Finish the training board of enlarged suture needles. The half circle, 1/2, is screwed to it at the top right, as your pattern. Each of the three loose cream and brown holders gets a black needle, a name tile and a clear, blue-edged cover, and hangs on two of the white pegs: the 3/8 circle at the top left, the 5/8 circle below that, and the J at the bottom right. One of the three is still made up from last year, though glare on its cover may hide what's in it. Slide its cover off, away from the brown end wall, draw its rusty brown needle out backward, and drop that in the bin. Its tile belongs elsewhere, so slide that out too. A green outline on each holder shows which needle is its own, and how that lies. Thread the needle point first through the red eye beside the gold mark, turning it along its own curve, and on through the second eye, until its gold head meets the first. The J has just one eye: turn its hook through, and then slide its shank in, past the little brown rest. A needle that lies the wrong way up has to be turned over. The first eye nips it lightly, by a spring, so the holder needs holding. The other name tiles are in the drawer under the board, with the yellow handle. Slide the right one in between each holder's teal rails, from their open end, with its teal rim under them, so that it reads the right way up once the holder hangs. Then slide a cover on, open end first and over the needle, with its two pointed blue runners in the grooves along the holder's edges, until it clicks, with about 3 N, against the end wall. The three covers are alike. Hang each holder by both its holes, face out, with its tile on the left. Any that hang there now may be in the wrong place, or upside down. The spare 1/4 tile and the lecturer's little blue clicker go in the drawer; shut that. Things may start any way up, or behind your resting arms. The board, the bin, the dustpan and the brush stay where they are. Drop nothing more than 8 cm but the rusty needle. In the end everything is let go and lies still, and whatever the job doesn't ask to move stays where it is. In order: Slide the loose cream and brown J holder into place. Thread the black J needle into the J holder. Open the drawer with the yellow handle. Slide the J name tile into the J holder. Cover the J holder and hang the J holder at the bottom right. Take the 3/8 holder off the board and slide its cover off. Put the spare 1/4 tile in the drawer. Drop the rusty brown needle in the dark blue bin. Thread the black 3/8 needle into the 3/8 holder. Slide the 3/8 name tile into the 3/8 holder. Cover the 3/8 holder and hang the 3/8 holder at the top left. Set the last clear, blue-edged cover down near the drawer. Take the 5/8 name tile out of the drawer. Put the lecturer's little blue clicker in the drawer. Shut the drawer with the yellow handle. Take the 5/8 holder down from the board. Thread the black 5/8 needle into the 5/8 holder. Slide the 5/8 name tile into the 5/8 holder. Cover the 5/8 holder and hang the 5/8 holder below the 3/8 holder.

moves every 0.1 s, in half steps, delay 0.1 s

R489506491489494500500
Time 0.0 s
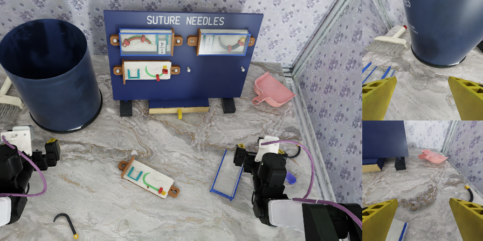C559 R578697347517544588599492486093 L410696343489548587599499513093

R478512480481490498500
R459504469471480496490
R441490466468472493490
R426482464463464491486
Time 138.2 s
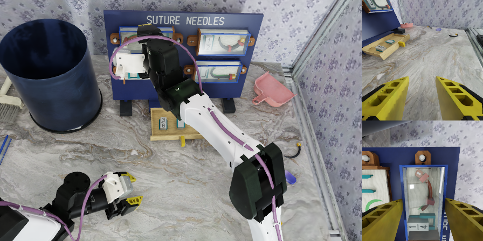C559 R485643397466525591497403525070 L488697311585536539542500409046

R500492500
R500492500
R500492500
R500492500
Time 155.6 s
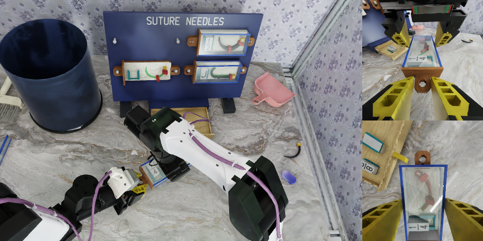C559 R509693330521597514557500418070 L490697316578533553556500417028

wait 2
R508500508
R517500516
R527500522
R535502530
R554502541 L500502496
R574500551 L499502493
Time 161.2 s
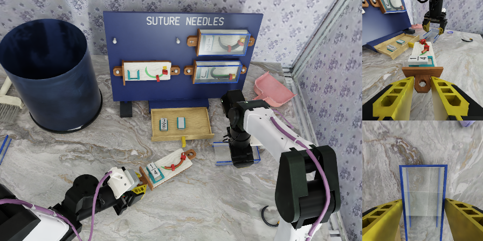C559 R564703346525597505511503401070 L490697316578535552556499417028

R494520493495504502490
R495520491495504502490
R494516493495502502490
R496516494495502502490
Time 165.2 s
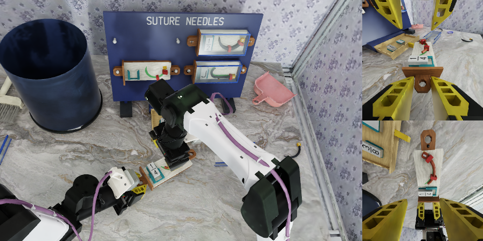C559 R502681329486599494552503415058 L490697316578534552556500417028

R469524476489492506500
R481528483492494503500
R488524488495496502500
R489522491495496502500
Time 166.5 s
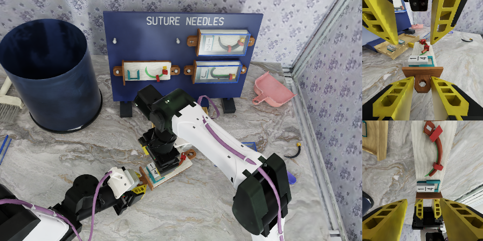C559 R497685325483598488556499417058 L490697316578534552556500417028

hold
hold
R499514497498500504500
R495528496498502506500
R495532496498502506500
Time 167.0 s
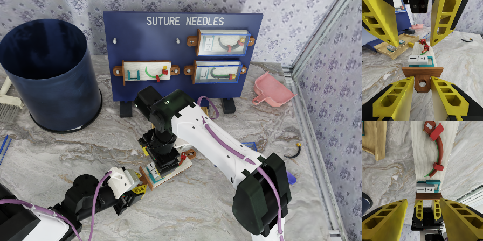C559 R497687325483598487557498418058 L490697316578534552556500417028

R492522503501502507500
R491514507504502506500
R492514508504502506500
R496512505
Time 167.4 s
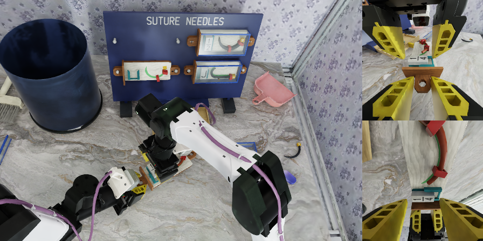C559 R497693324482597485557498418058 L490697316578534552556500417028

R498512504
R498504506
R497494507
R499492506
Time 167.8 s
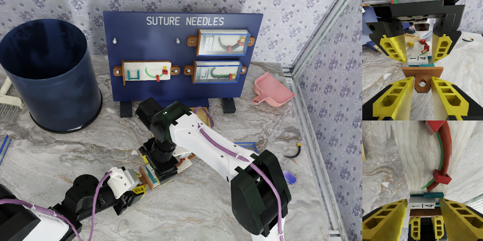C559 R497696323482597485557498418058 L490697316578535553556500417028

R500492504
R500492504
R500490504
R500490504
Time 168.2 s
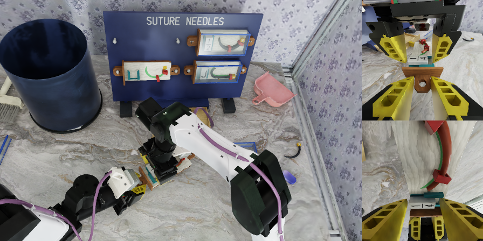C559 R496696324481597485557498418058 L490697316577535553557500418028

R500490504
R500490504
R500490504
R498490504
R499490502
R499492502
R501494503
hold
L501504498
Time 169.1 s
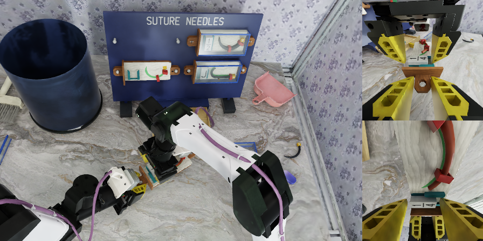C559 R496695324480597486557500418057 L490697317578534553557500418028

L499504497
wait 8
R500498500499500497471
R500498500499500497471
R500500500499500497485 L499506497
R503504497497502497488 L500510496
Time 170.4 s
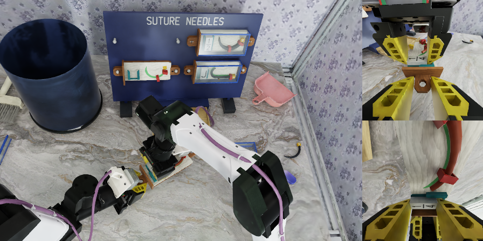C559 R496694324480597487557501418041 L490696317578532553556501417028

R504506495497502497488 L498512495
R503506497499500497488 L497512497
R503506497 L497510497
R503506497 L497510497
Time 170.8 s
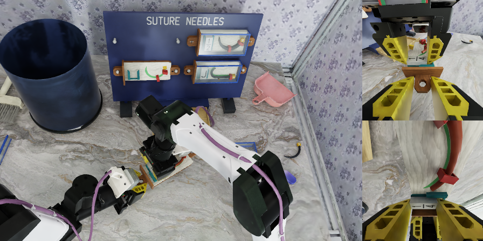C559 R496694324480597487556500417041 L490696317578532553556500417028

R503504497 L497510497
R503504497 L497510497
R503504497 L497510497
R503504499 L497510497
R503504499 L497510497
R501504498 L499508497
R501504498 L499508497
R501504498 L499508497
R503504499 L499508497
R503504499 L499508497
R503504499 L498508499
L498508499
L498506499
L498506499
L498506499
L498504499
L497504501
L497504501
L497504501
L497504501
L497504501
L498504499
L498504499
R495502507
R490504513 L498504499
R482504523501500498490
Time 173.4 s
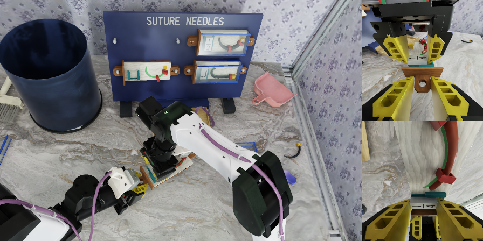C559 R496695324481597486556499417041 L490697316578534553556500417028

R475500533
R474496537
R479492534 L502494501
R487492521 L502494501
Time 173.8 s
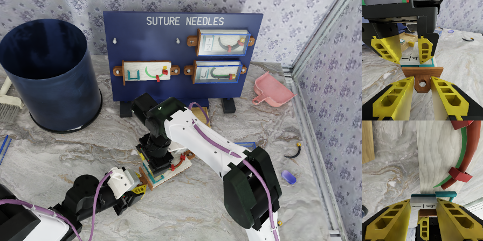C559 R493696328481597486556499417041 L490698316577536552556499417028

R495498511 L504486506506502496490
R502504501 L506482507507502494490
R501504503 L507482505507502494490
R500504504 L507484503507502494490
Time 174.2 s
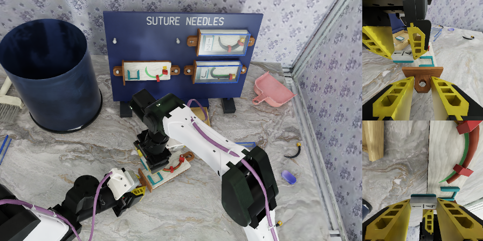C559 R492694329480597486556500417041 L489699316577537552556499417028

R500504504 L507484505507502494490
R500504504 L507484505505502493490
L506488502
L504492502
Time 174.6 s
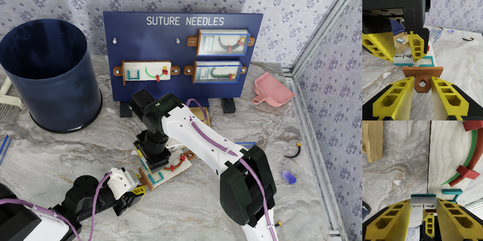C559 R492695329481597486556499417041 L490698316578535552556500417028

L502496501
hold
hold
hold
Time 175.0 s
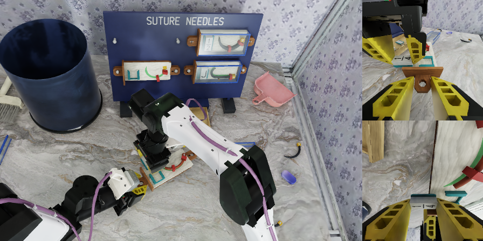C559 R492695329482597486556499417041 L490697316579534552555500417028

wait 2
R503480499
R506460496498500499490
R508434508503500499490
R511422515506500501490
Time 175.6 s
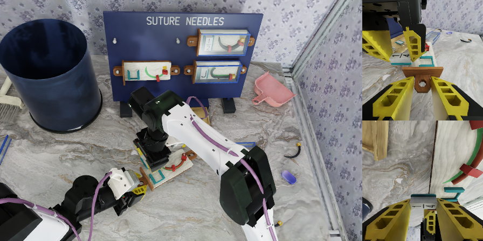C559 R491691330481597487557500418041 L490697316579533552555500417028

R536442537518484499490
R566470554526470496490
R593492572538448492490
R605492586550432491490
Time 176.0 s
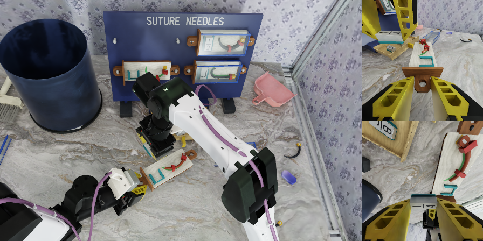C559 R496685336482598493563506423041 L490697316579533552555500417028

R603484596559418490490
R593474609567410491490
R582478609566410489490
R577488605561412485490
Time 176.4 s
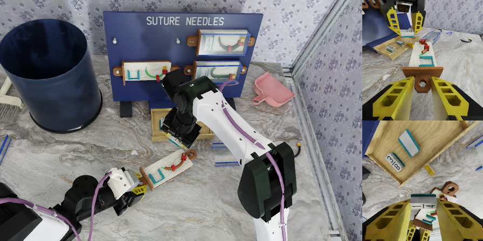C559 R516689349490599506589511456041 L490697316579533552555500417028

R564494595554420481490
R556494587550426480490
R542488574546438485490
R535484565540446487490
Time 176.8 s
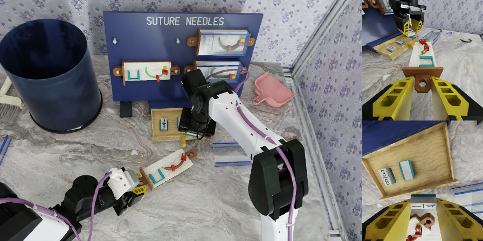C559 R526695357496599515599506488041 L490697316579533552555500417028

R524472556536458491490
R515464547533468494490
R505458539529480499490
R500458530525488502490
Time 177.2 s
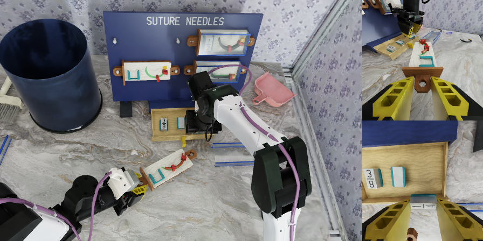C559 R531699361498598520600500509041 L490697316579533552555500417028

R497456527522494505490
R498456525522498505490
R499456523521500507490
R499456523521500507490
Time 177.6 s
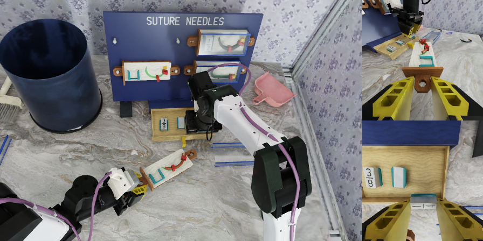C559 R531699362499598522599499513041 L490697316579533552555499417028

R499460523519500506490
R498470521516502504490
R497488512507502503490
R498502504
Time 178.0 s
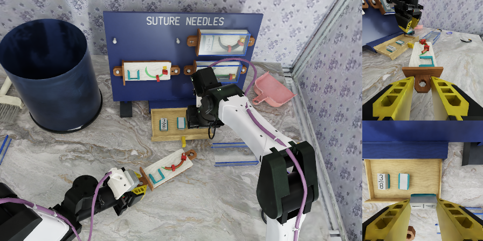C559 R531692365496595531599500513041 L490697316579533552555499417028

R499506497
R499506497
R499506497
R499506497
R499506497
R499506497
R499506497
R499506497
R501506498
R499506497
R501506498
R501504498
R501504498
R501504498
R499504497
R498516506
R496528514500500500490
R496540520
R494552524
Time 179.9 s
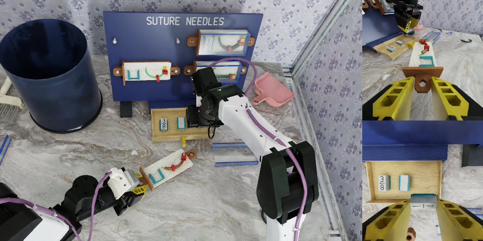C559 R531694365496595531599500512041 L490697316579533552555499417028

R496554520
R496552514
R498542510
R499536508
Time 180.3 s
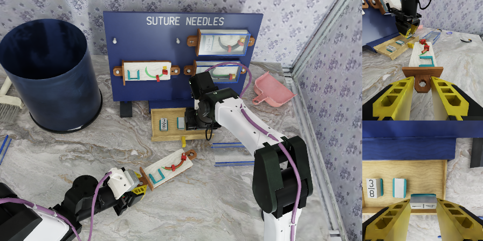C559 R531700367496595530599500512041 L490697316579533552555499417028

R498526510
R498518510
R496514509
R497514507
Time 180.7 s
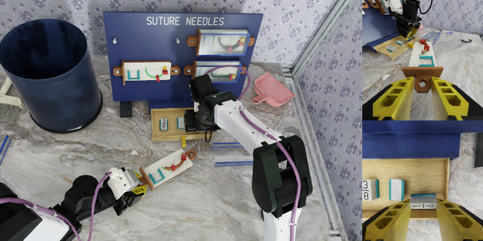C559 R531702367496595531599500512041 L490697316579533552555499417028

R498514506
R498514506
R498514504
R498508504
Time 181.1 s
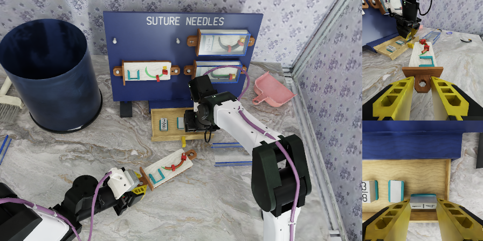C559 R531704367496595531599500512041 L490697316579533552555499417028

hold
hold
hold
hold
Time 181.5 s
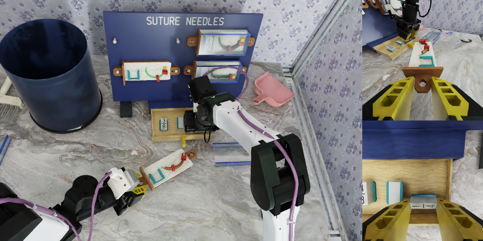C559 R530704368496595531599500512041 L490697316579533552555499417028

R500498500498498499514 L512490492501496503490
R500498500498498499508 L523482482502494505490
R502484494498500499505 L549474460503494503490
R504468486496500498500 L573460442507494499490
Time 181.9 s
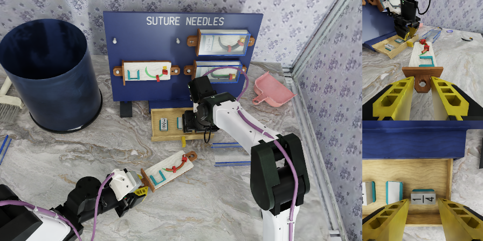C559 R531705368496595531599500512049 L494697313578536551555500417028

R505438474 L573472446507492494490
R506410466494498498500 L560490456505488493490
R508400436486498498493 L535504478502486494490
R509390413478500500493 L522510490501486494490
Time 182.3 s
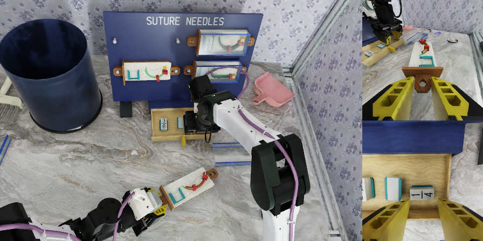C559 R531703365498596527599499512048 L505696302580536548552501414028

R513400371462502501489 L513494501503488493490
R518416340450506500492 L510478507507490490490
R516432329444508500493 L509468510509492489490
R512440329442510499500 L508470508509494489490
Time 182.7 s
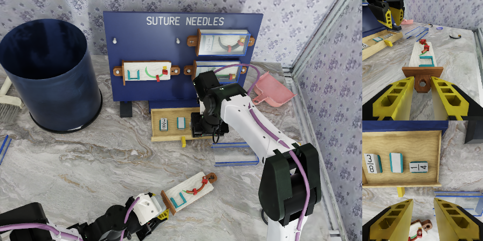C559 R535692352499599513599499511035 L506700301577539550555500416028

R507448345448510500500 L507474505508496491490
R504452358454510500500 L507476503507496490490
R504466382463508500500 L506480502505498493490
R505480400470508498500 L504488502
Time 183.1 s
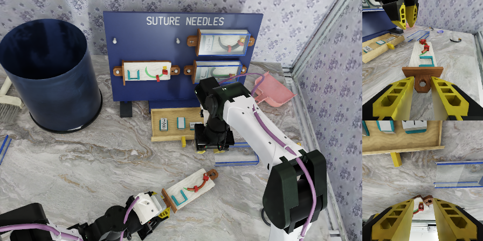C559 R536688336500600492600500506033 L507698301578535552556500417028

R502490423477506499500 L499494502
R502494440483504499500 L500494500
R498486454488502502500
R498482458491500501500
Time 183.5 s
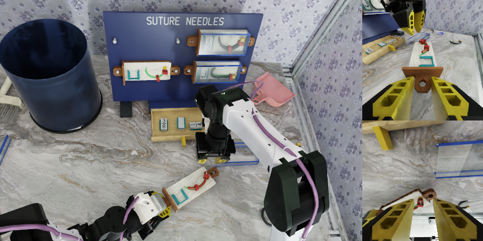C559 R537691330501599484600500504033 L507697302578534553557500418028

R496476464493500501500
R495476465495500502500
R495476465495500502500
R495476465495500502500
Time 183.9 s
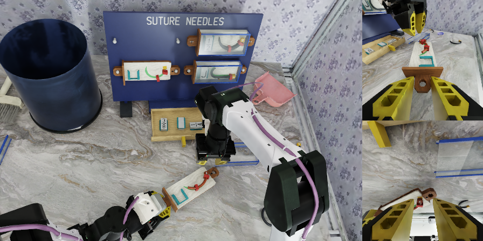C559 R537691329501598483600500504033 L507697302578534553557500418028

R495476470
R499482476
R503492482494502499500
R505500489494502498500
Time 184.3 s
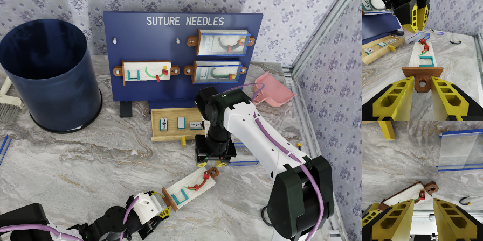C559 R536688326500598482600501504033 L507697302578534553557500418028

R502502494
hold
L500504500
L500506500
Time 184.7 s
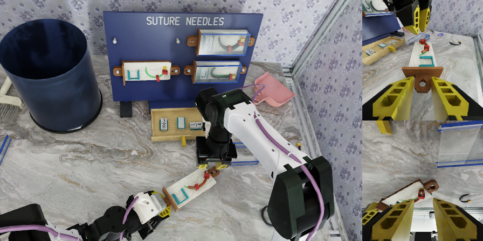C559 R537688325500598480600501503033 L507696302578533553557500418028

L500506500
L500506500
L500504500
L498504499
L498504499
L500504500
L500504500
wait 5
R495512502
R491522501497498501500
R491530501
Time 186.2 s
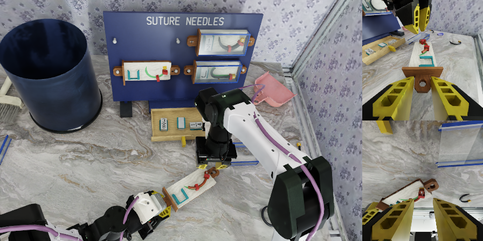C559 R536688325500598480600500504033 L507697302578533553557500418028

R493536501
R495540502
R493540506
R493538506
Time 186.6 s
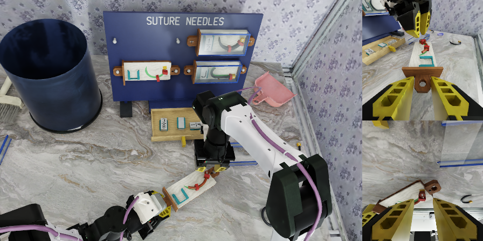C559 R536691324501598479600500504033 L507697302578533553557500418028

R493536506
R493528506
R492522508
R492518508
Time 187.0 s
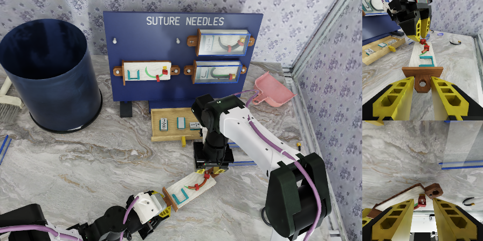C559 R536693324501598479600500504033 L507697302578533553557500418028

R493516506
R494516504
R496516505
R497514503
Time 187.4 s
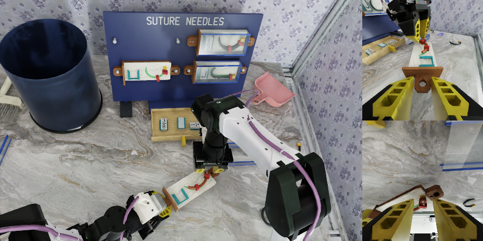C559 R536694324501598479600500504033 L507697302578533553557500417028

R497510501
R497504501
hold
hold
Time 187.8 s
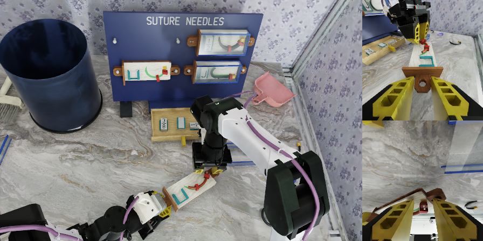C559 R535696324500598479600501504033 L507697302578533553557500417028

R501498498
R502496496
R502496496
R502496496
R501496498
R501496498
R501496498
R501496498
R501496498
R501496498
R501498498
hold
R501498498
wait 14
R501498498498500499468
R501498498498500499468
R500498500500500500488
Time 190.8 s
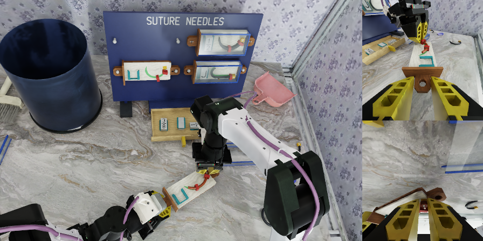C559 R535696324500598479600501504011 L507697302578534553557500418028

R500498500500500500491
R500498500500500500491
R500498500500500500491
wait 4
R499498506500492500491
R501498513501486498491
R498498519503474499491
R499502523503462499491
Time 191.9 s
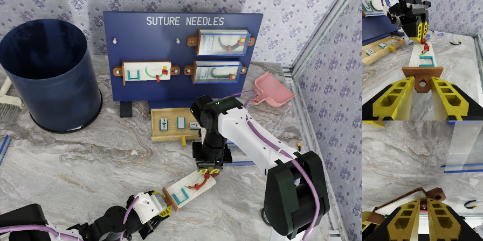C559 R535695325501598480600501505011 L508696302578533554557500418028

R497510523501452498491 L497506497
R494514524501446498490 L497508497
R492514523501444498491 L497510497
R492514523501444498491 L497508497
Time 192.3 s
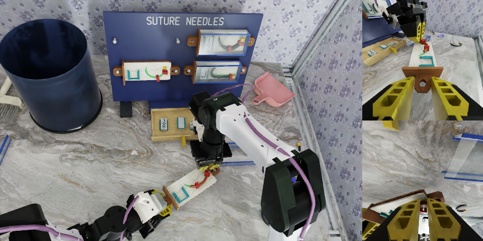C559 R535694327503598480598501522011 L508696303577532555558501418028

R493514521501448498491 L498508495
R500500500500500500491 L499508491
R500500500500500500491 L503508488497506501490
L503508488497508501490
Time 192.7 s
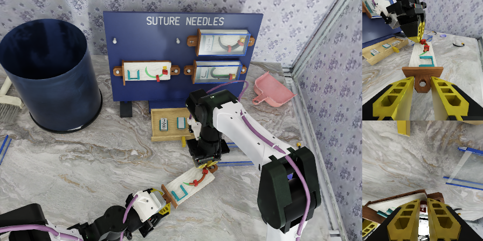C559 R534694328504598481596502529011 L507696303576532556559501420028

L502508490499506502490
R498502504 L499508491
R498502506 L499508491
R495502507 L499508493
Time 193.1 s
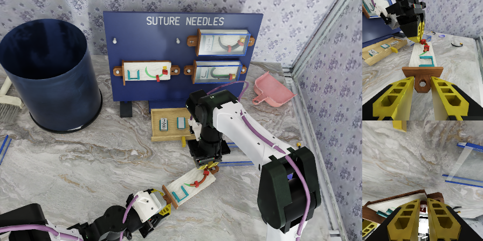C559 R534694328505598480596501528011 L507696303577532555558500419028

R495502507 L499508493
R495502507 L499508493
R495502507 L499508493
R495502507 L500508496
R495502507 L500506496
